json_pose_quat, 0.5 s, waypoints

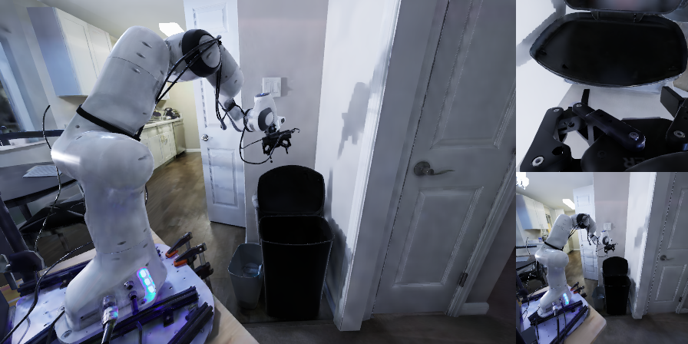R 774 125 232, 43 4 -90, -65 70 -28, 88. Camera -63 -498 504, 69 65 -33, 68 -73 -2
{"arm": {"position": [0.774, 0.125, 0.232], "rotation": [0.211, -0.378, 0.899, -0.068], "gripper": 0.088}}

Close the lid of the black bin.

{"arm": {"position": [0.790, 0.126, 0.235], "rotation": [0.218, -0.391, 0.891, -0.076]}}
